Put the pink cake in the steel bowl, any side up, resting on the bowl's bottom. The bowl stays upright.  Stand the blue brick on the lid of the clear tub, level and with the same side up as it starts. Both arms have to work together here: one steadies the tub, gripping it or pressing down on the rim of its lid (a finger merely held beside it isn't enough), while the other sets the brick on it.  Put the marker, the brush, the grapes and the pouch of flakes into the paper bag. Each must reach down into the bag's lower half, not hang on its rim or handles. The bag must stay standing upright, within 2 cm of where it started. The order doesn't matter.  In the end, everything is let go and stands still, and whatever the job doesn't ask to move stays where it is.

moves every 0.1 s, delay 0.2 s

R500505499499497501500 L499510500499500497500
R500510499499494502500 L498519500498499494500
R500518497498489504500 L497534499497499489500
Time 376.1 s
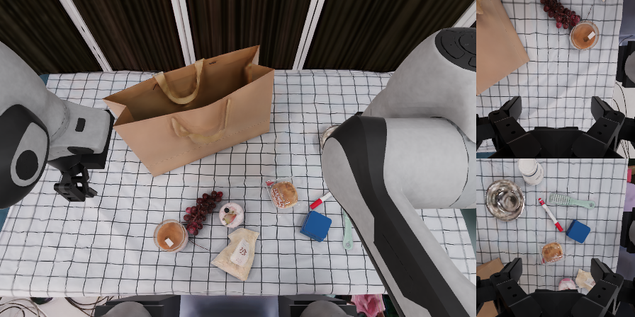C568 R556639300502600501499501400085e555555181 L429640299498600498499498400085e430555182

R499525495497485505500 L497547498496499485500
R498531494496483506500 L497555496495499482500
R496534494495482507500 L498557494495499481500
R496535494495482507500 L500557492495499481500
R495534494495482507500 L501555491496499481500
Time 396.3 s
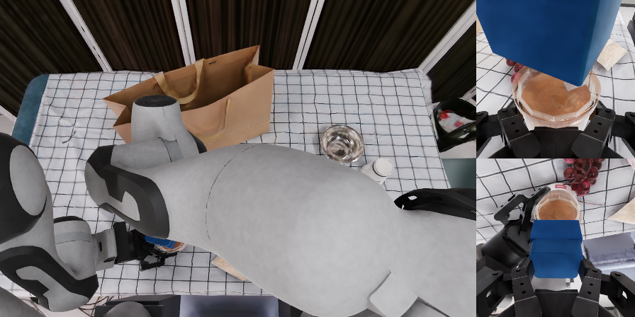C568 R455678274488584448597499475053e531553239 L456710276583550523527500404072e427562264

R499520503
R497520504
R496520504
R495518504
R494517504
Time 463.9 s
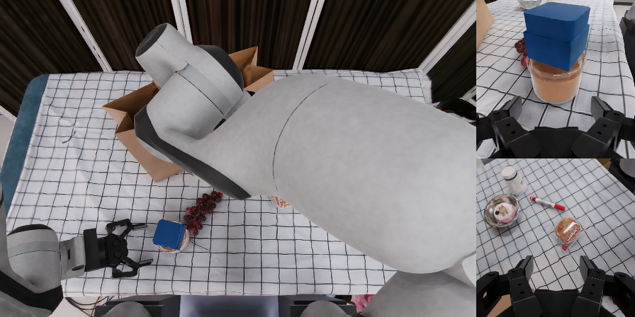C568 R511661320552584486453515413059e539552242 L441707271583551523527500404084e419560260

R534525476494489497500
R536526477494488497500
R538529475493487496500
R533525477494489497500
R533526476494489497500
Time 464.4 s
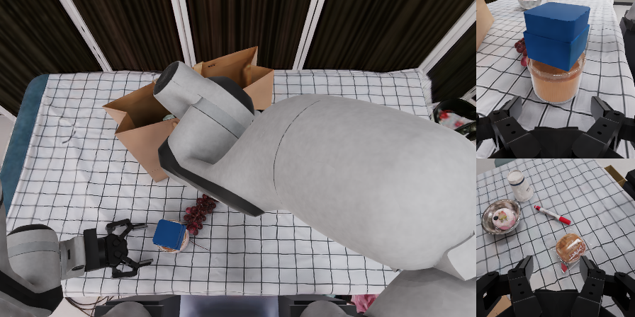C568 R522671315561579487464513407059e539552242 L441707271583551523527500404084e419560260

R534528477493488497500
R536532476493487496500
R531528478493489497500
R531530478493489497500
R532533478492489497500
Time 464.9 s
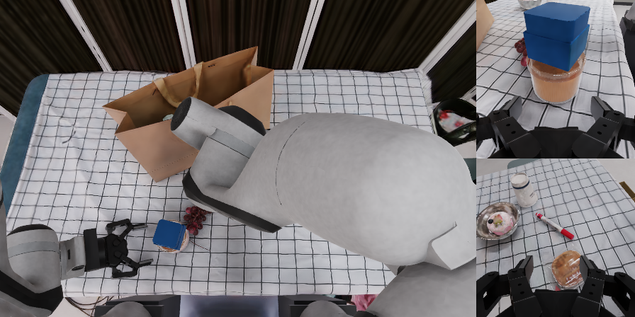C568 R532681309568573491477510403059e539552243 L441707271583551523527500404084e419560260

R535536478492488497500
R530532479493490498500
R530533479493491498500
R529531481493492498500
R528531482494492498500
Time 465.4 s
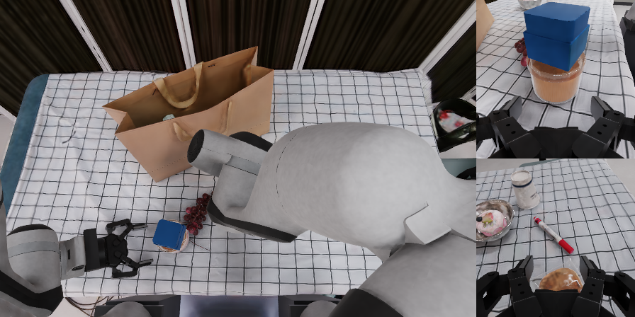C568 R541691304573569496489506401059e539554246 L441707271583551523527500404084e419560260

R524527483495494499500
R521524485496496500500
R518521486497498501500
R516518488
R514516489
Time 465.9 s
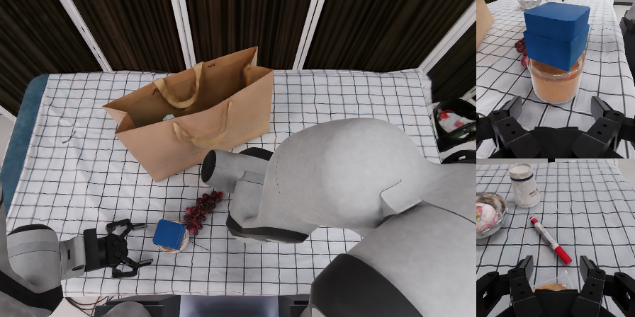C568 R549699302575566499498502400059e538556250 L441707271583551523527500404084e419560260

R513514489
R511513489
R511513489
R511513489
R511512489
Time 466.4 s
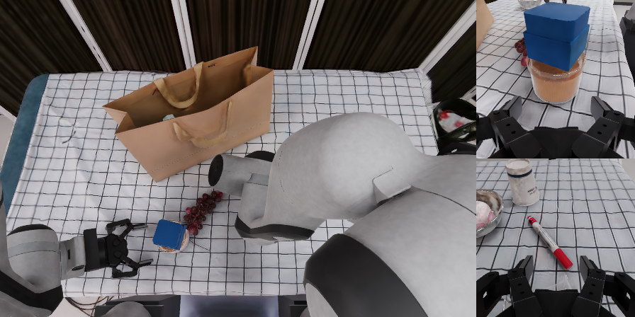C568 R552702302575566500498501400059e537557253 L441707271583551523527500404084e419560260

R509510489
R507508489
R506507489
R505506489
R505505490
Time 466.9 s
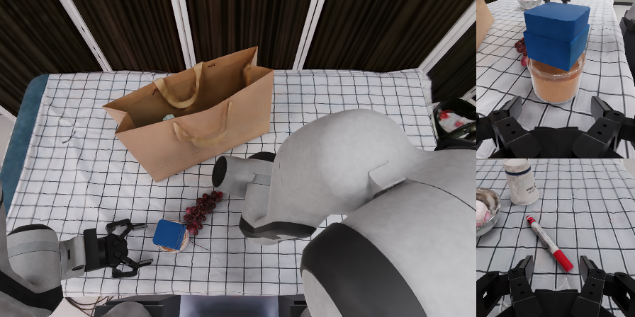C568 R553704301575566499498501400059e537558254 L441707271583551523527500404084e419560260

R503503493
R501501496
hold
R498498500
R498498501
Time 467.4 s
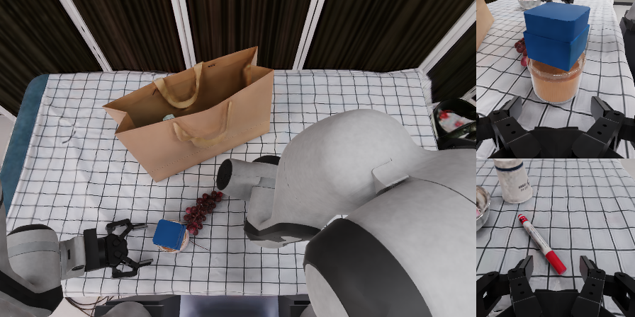C568 R555706299574567498497500400059e538558254 L441707271583551523527500404084e419560260

R499498501
R500498501
R500498501
R500497501
R500497501
R500498501
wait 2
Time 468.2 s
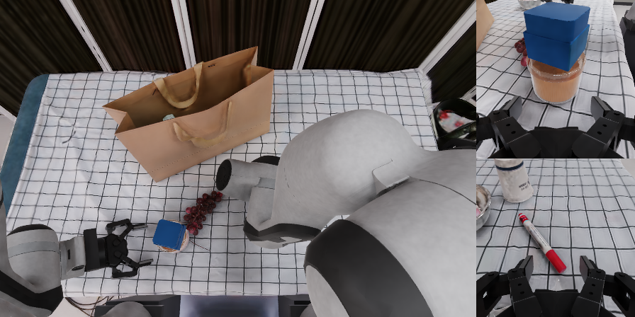C568 R554706299574568498498500400059e538558254 L441707271583551523527500404084e419560260

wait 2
R508503499
R514507499
R518513499
R519519499
R513522499
R507523498
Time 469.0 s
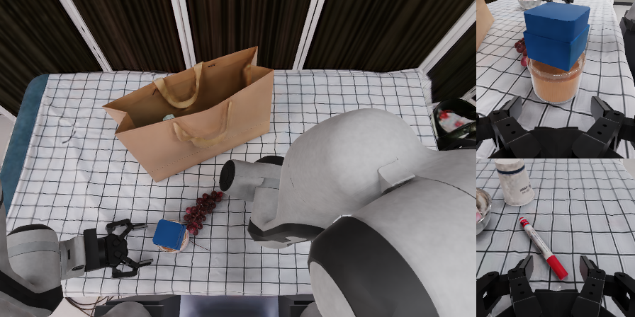C568 R558706299575567499499500400059e539558255 L441707271583551523527500404084e419560260

R503519499499501500476
R500515500500501500476
R499511502500501500479
R499509504500501501488
R499509505
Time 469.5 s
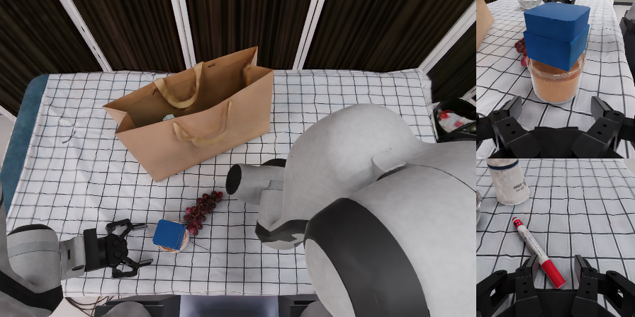C568 R560710298575566498498500400037e539559258 L441707271583551523527500404084e419560260

R499509504
R499508503
R500506502
R499504501
hold
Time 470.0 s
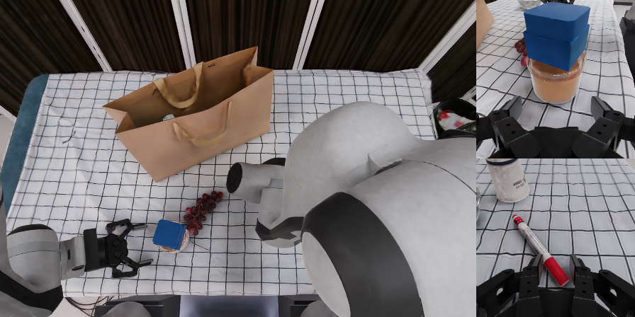C568 R560711299574567498497500400035e539560259 L441707271583551523527500404084e419560260

hold
R499498500
R499498500501499500466
R500498500500500500466
R501498499500500500469
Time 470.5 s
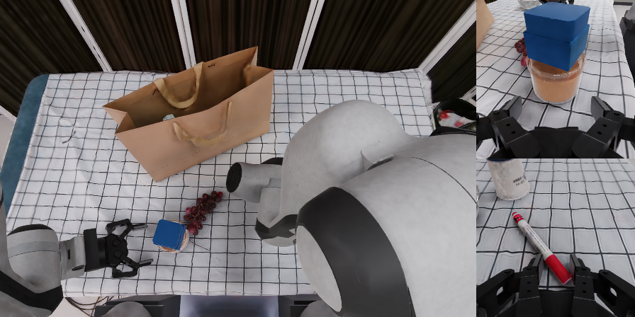C568 R560712299574567498497500400031e538561260 L441707271583551523527500404084e419560260

R501499497500500500478
R501499497500500500485
R501499497500500500485
R501499497500500500485
R501499497
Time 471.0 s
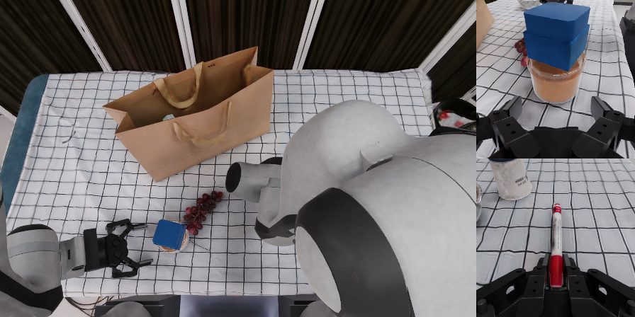C568 R560712299574567498498500400016e538560259 L441707271583551523527500404084e419560260

R501499497
R501499497
R501499497
R501488497
R501478498
R497454502498498500490
R493433508497495501490
R484418515492489502490
R476412519489483503490
R480432513491486503490
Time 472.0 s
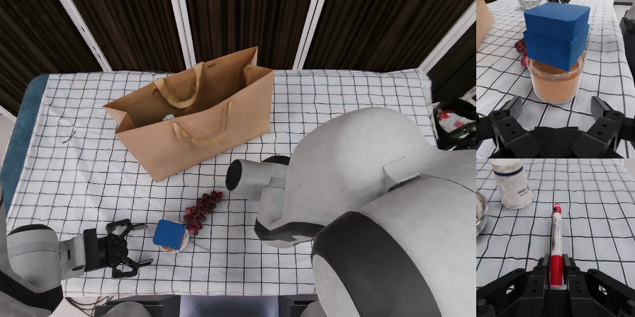C568 R559701301574567499501498400016e541556250 L441707271583551523527500404084e419560260

R479437513490484503490
R478440513487482503490
R474437517484479503490
R471433521483478504490
R469432524483477504490
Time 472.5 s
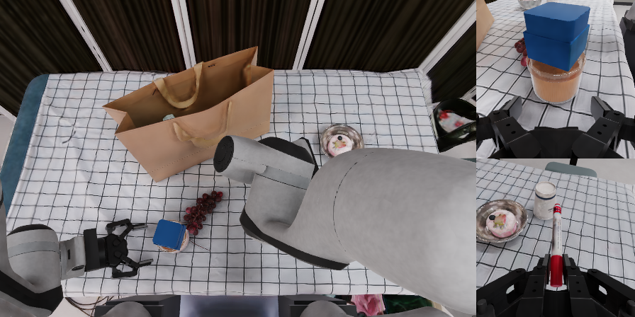C568 R552681307570571506520488403016e547549232 L441707271583551523527500404084e419560260

R468433524483477504490
R469437524482477504490
R469441523482477505490
R469445523481476505490
R469447524481476505490
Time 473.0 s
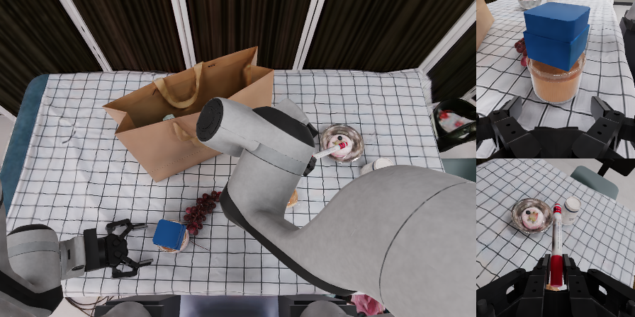C568 R541658317562577513550473418016e552547220 L441707271583551523527500404084e419560260

R469450524481476505490
R469451524482477506490
R469454524482477507490
R469456525482476507490
R468459526482476508490
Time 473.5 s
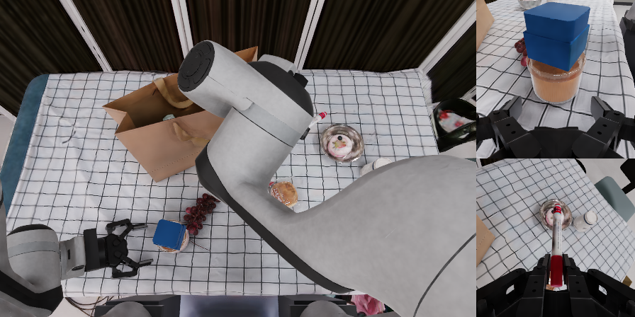C568 R531643324554583515572465440016e553547218 L441707271583551523527500404084e419560260

R468462527482476508490
R467466528482476509490
R466468529483476509490
R466470530483475509490
R465471530483475510490
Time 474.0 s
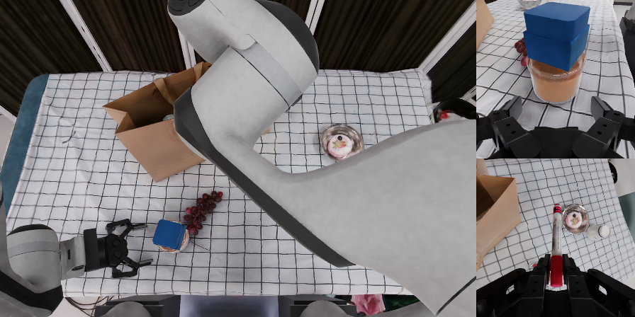C568 R522629333540590514589466469016e553547221 L441707271583551523527500404084e419560260

R465474530483475510490
R465476530483475510490
R466478531484475510490
R466480531484475511490
R466483531484474511490
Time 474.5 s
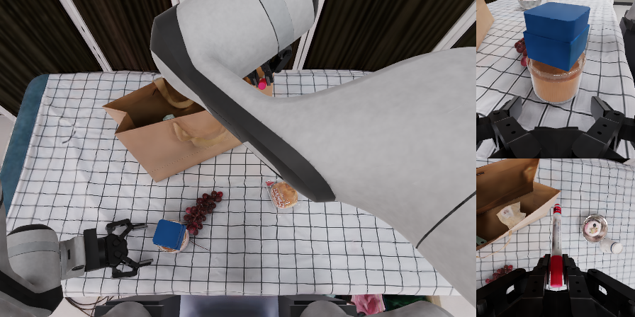C568 R512621342525596509597474501016e549548229 L441707271583551523527500404084e419560260

R467485531484474511490
R475489524487480508490
R477491524488482508490
R479492522489482508490
R479491521489483509490
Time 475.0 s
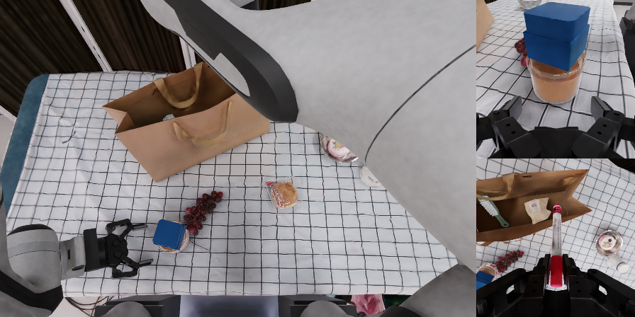C568 R502617350513599498594488531016e543552242 L441707271583551523527500404084e419560260

R481491520490484508490
R483492518491486507490
R484493515492487507490
R485494514492488507490
R486493512493489507490
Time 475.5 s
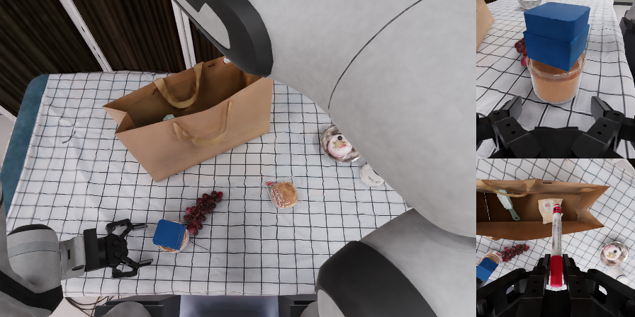C568 R498617355508599491590496544016e539555250 L441707271583551523527500404084e419560260

R487493511494489506490
R487493511494489506490
R489493508495491506490
R490493506496493505490
R492493505496495505490
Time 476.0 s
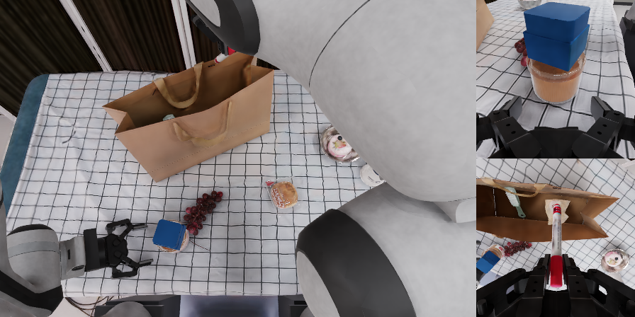C568 R495617358506599486585502553016e537559256 L441707271583551523527500404084e419560260

R493493503497495504490
R493493502497495504490
R494493502497495504490
R495493503498497504490
R496494504499498503490
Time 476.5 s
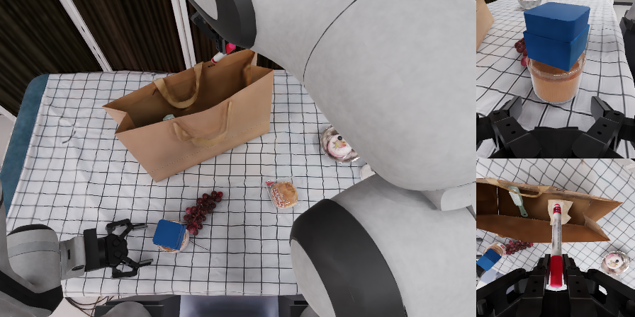C568 R494617358504599484583505555016e536561259 L441707271583551523527500404084e419560260

R498496503
R498497501
hold
hold
hold
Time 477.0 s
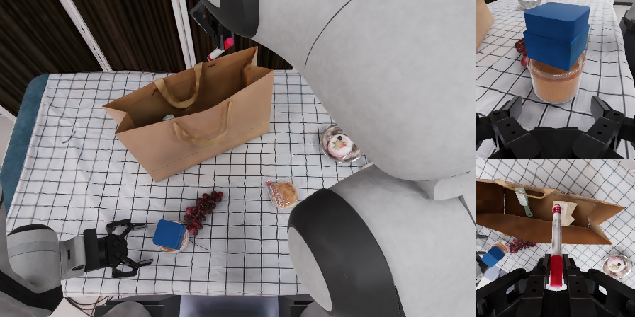C568 R493615360502599483582508557016e536562261 L441707271583551523527500404084e419560260

hold
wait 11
R501509499
R500518498501499499490
R500531499
R499542500
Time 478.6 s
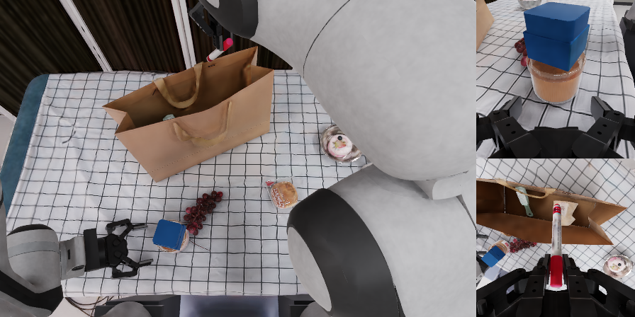C568 R493617359502598482582508557016e536562261 L441707271583551523527500404084e419560260

R499540499
R500542498
R501542498502498500490
R501537499503498500490
R501539499503498500490
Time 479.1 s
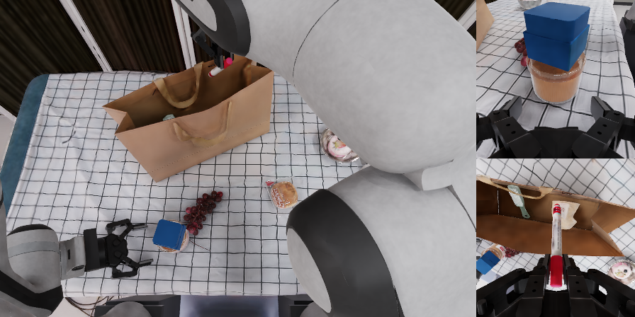C568 R493633359503598481582508556016e536562260 L441707271583551523527500404084e419560260

R500541499503498500490
R500537500503498500490
R500540500503497500490
R499543502503497500490
R499540503502497500490
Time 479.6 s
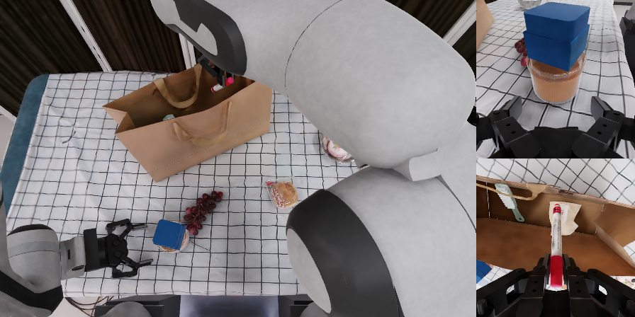C568 R493648358503598482583508555016e536562261 L441707271583551523527500404084e419560260

R499543504502497500490
R499545505502497500490
R499541506502497500490
R498539506502497500490
R498534507503497501490
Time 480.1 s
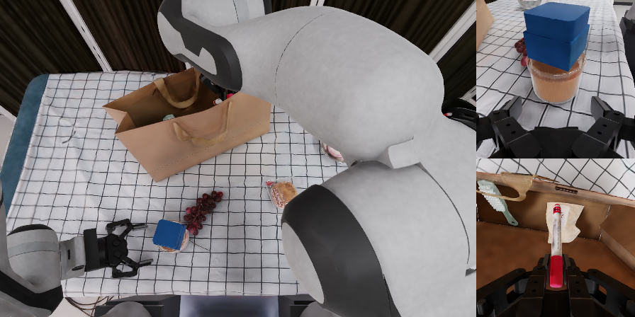C568 R494663357503598482583508555016e535564263 L441707271583551523527500404084e419560260

R498529507503497501490
R499522506503497501490
R499518506502497501490
R498516507502497501490
R498514507502496501490
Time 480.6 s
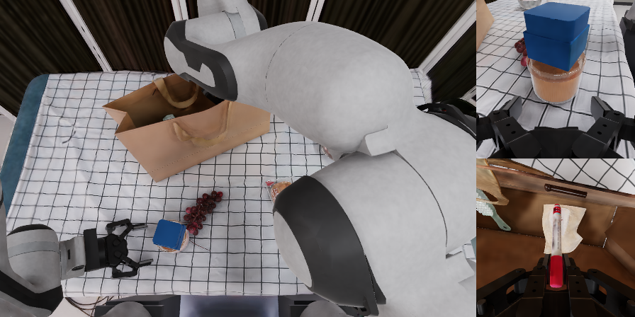C568 R494672357503598482583507555016e534566265 L441707271583551523527500404084e419560260

R498514507502496501490
R498512507502496501490
R499512507502497501490
R499513507502497501490
R499511507502497501490
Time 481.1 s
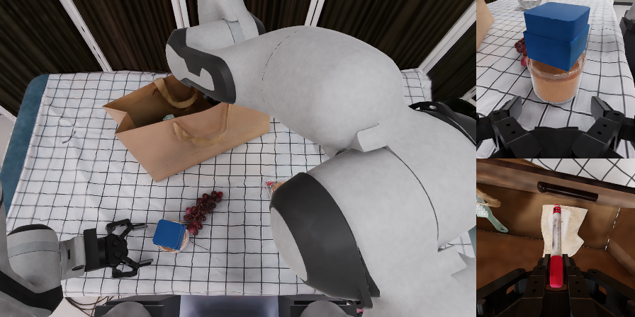C568 R493676357503598482583507555016e533567266 L441707271583551523527500404084e419560260

R499509507502497501519
R499506507502497501519
R498505507502497501519
R499503506502497501511
R500502504
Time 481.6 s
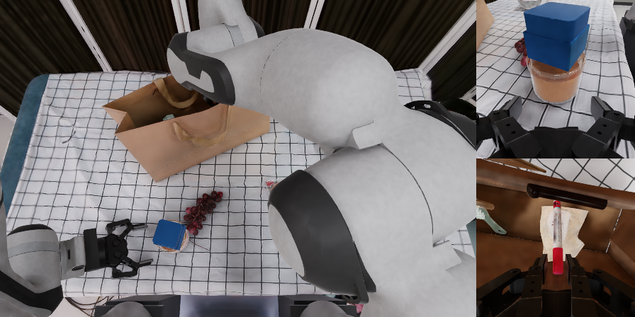C568 R493679358503598482583507556028e533568267 L441707271583551523527500404084e419560260

R500501503
hold
hold
hold
hold
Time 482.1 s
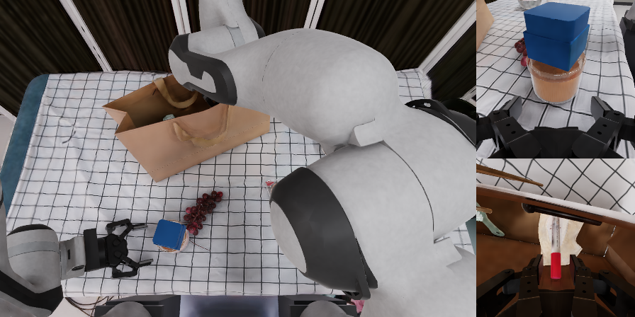C568 R493679359503599484581507558035e533568267 L441707271583551523527500404084e419560260

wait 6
R500490500 L500498502501503501500
R500481500 L500497504502506502500
R500466500 L500494506503511504500
R501453498 L502492507504515505500
R501444495 L503490508505516506500
R502455493 L504491506503512504500
R503455492 L504490505503512505500
R503456492 L504491504504514505500
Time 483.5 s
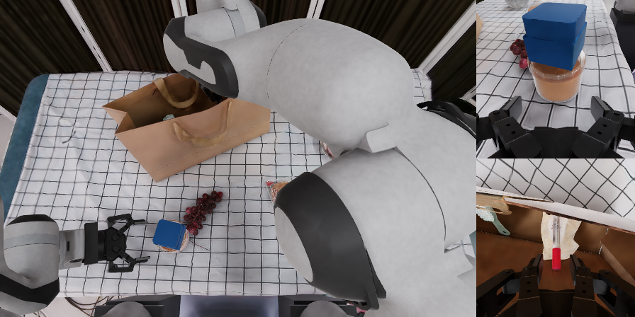C568 R492667361502599486581507558035e534566265 L440706274583555514513506401084e420557256

R503451492 L504490505505516506500
R502460493 L504492505503512504500
R505458491 L504491505503512505500
R509457488498502499500 L504492505504514505500
R512453486498503499500 L504491505505516506500
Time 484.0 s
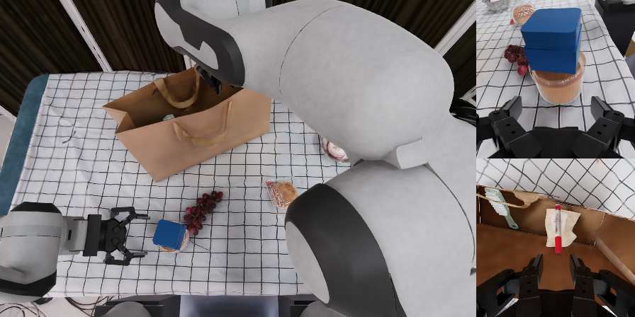C568 R492654361502599486581507559035e536563262 L440704276581559506499512401084e422554250

R522455480499504499500 L505491506505517506500
R530460475500505499500 L506491507505517506500
R537466469500506499500 L506491506505517506500
R530478471499506499500 L505493504503512505500
R533485466499506499500 L505494503504512505500
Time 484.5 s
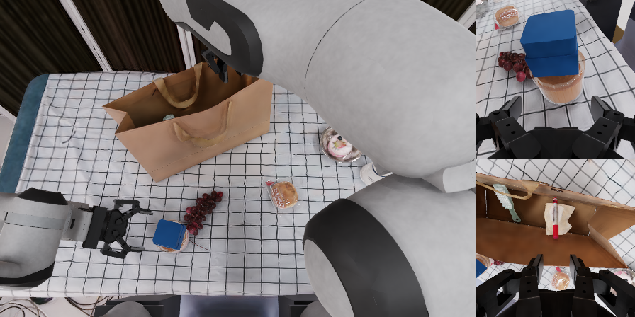C568 R498640359502599487582506557035e539559257 L441702279576565495479517404084e423552245

R536490463499506498500 L504494503504513505500
R542492460499507498500 L505493503505515506500
R534493466500506499500 L504494503503512504500
R535494466500507500500 L505494504504513505500
R536496465501507500500 L505495503504514505500
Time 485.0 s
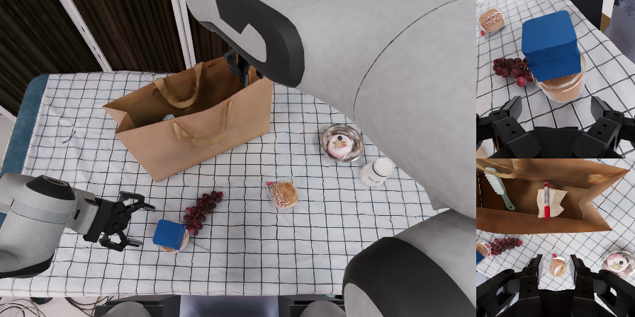C568 R511634351502599486585505552035e545553246 L441699282570571487462522410084e424550240

R540498463502507500500 L505495504505515506500
R532499469502506500500 L505496502503512504500
R533499467502506500500 L506496503503512504500
R535500466502506501500 L505496502504514505500
R539502463502506501500 L505496503505516506500
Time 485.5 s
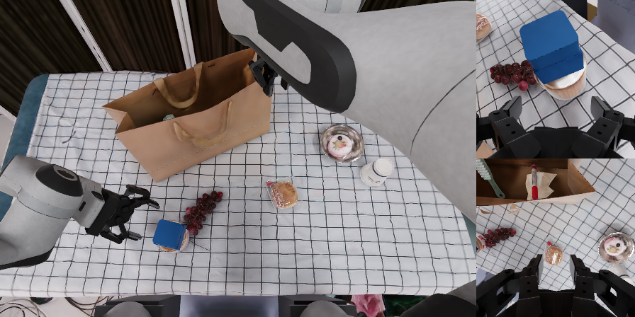C568 R522633344502599487588505547035e550549237 L442698284564575482449524418084e424549237

R532502469502505501500 L505496502504512505500
R533502467502505501500 L506496502504512504500
R534503467503505501500 L506496502504513505500
R539504464503505501500 L507496502505515505500
R531504469502504501500 L506497501504512504500
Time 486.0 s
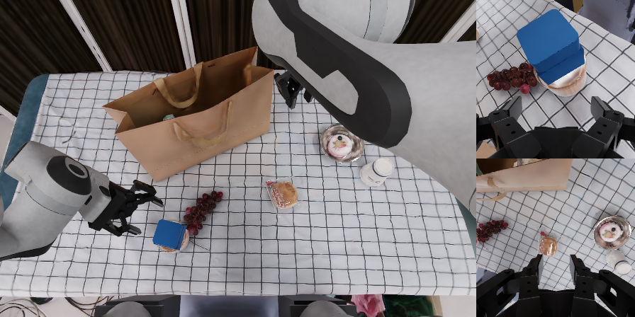C568 R535634335501599488591504541035e554547226 L443697286556580477434526429084e425549234

R532504468502504501500 L507497501504513504500
R533505468502504501500 L506498501504514505500
R538507466503504501500 L507498502505516505500
R529506471502503502500 L506498501504513504500
R531507469502503502500 L507498501504513504500
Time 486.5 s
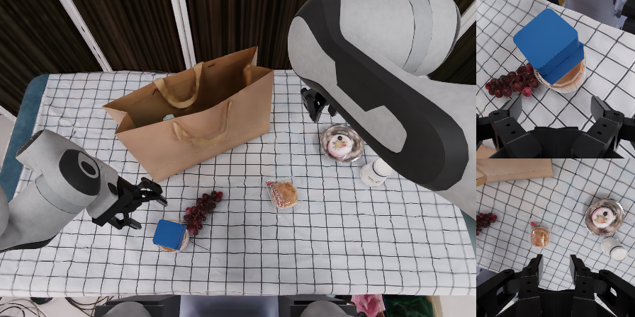C568 R548635327502599489594502535035e557547217 L445695288547585475422526442084e426548232

R532507468502504502500 L507499500504514504500
R536509466503504502500 L507499501505516505500
R528508471503503502500 L506499500504513504500
R528508469503504502500 L507499500504514504500
R529508468503504502500 L507499500505515504500
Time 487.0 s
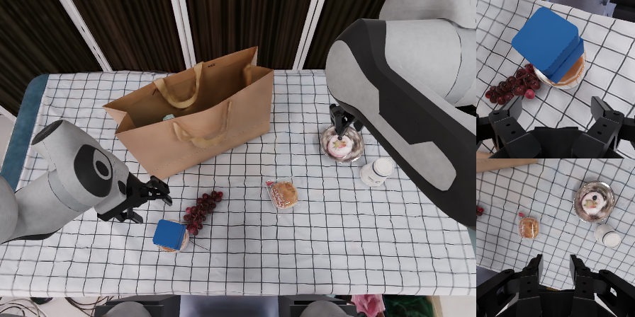C568 R559636320501600491595502531035e559547209 L447695290539588473414524455084e427548231

R534509465503505502500 L508499501505517504500
R526508471502504502500 L507500500504513503500
R526509469503504502500 L509500500505515503500
R527509468503504502500 L509501500506518504500
R524509469503504502500 L509501499506518504500
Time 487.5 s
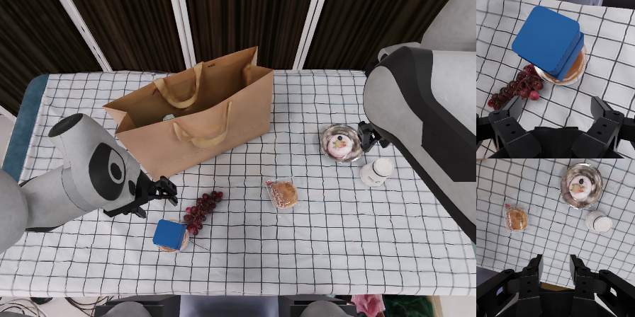C568 R573638311501600492597501524035e561549199 L449694291530592474407522471084e428548230

R521508471503503502500 L512501499506521504500
R515507475503503502500 L513502498507524505500
R507506482502501502500 L515503496508526505500
R501506487 L516504495509528506500
R498506491 L517505491509528506500
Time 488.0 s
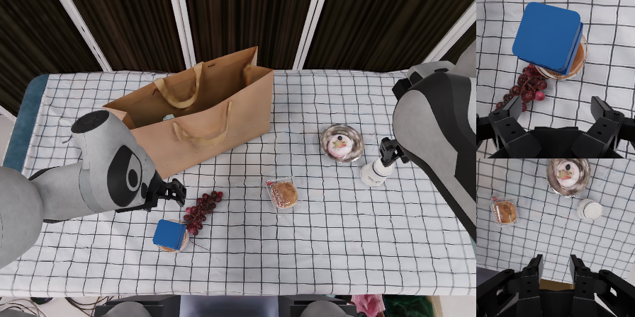C568 R581639304501600494598500519035e561551193 L453694293519595476402518493084e429548229

R497506492 L517506488509528505500
R498505493 L518507484508528505500
R498505493 L519508481508529505500
R498504493 L518510479508527505500
R498502495 L516511478507525504500
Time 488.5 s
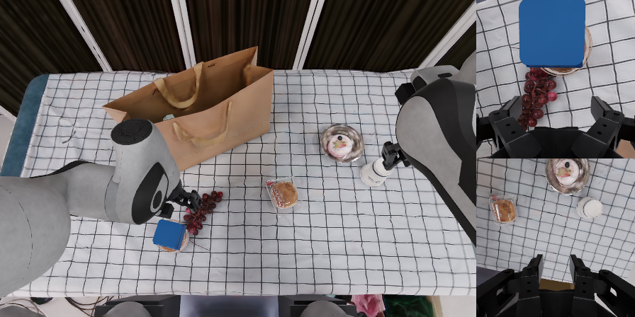C568 R582640303501600494598501519035e561551191 L461695293505599484404509526084e432547228

R498501497 L510510481505518503500
L505512484503513502500
L502513488502509502500
L500515489501507502500
R499500502 L500516490500506502500
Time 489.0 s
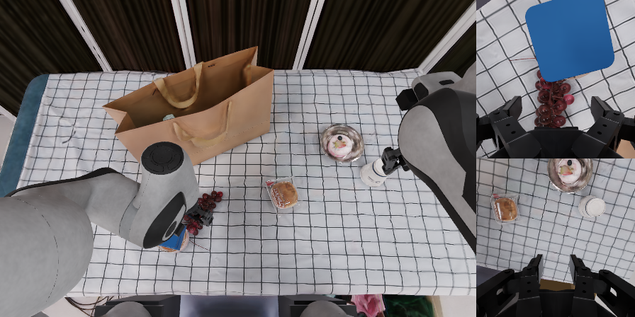C568 R581641301499600496598502520035e561552188 L467698288498600492413502549084e434547227

L501517490500506502500
L500518492499505502500
L500519492499504502500
L499518493499502502500
L498515493
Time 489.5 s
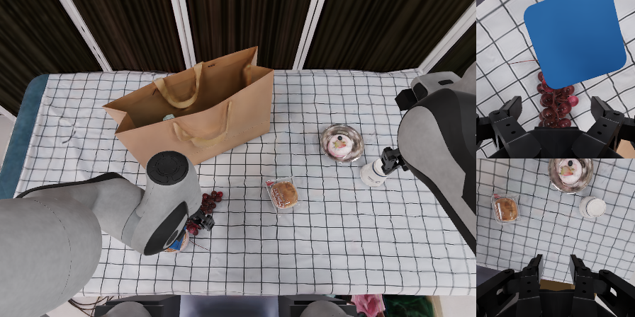C568 R581641301499600496598502520035e561552188 L468700287497600494415501553084e435548229

L498512493
L498510494
L498508494
L498508494
L499507495
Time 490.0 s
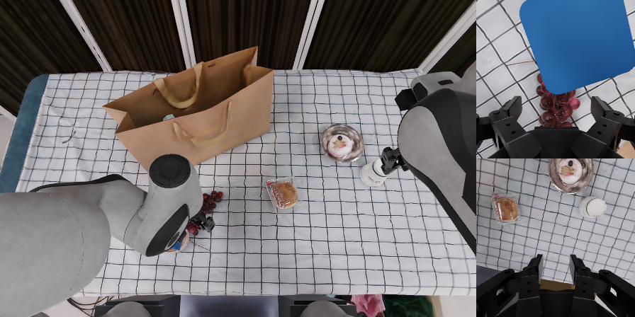C568 R581641301499600496598502520035e561552188 L468703287496600494416500554084e437548231

L499505496
L500503498
hold
hold
hold
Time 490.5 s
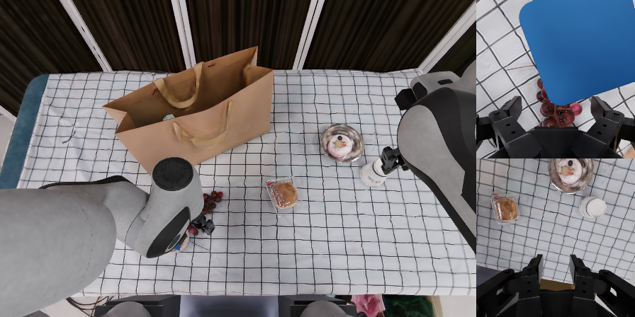C568 R581641302499600495598502520035e561552189 L468705286495600493416500554084e438549233

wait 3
L499506501
L499514501
L499522501
L498529500
L498527500
L498523501
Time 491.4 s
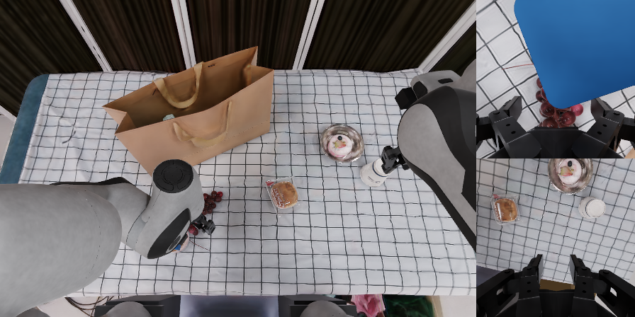C568 R581641302499600495598502520035e561552189 L468707286496600494416499554084e440550236

L499515502
L500509504
L501505505499500500488
L501503505499500500488
L501502505499500500491
